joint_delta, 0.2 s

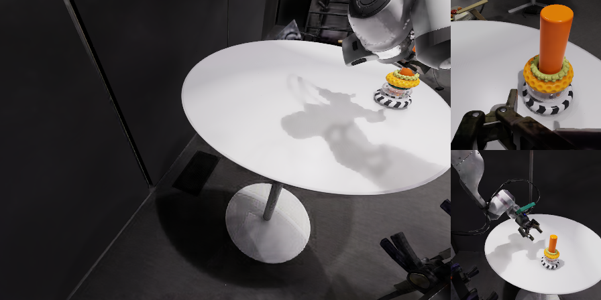R joints 7 26 -4 -116 -70 119 -44, 601 -149 151, 12 -84 -53, -99 -13 -1, 88. Camera 285 530 415, 62 -30 -73, -43 -90 1

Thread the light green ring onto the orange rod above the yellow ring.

R499497502498507496491499
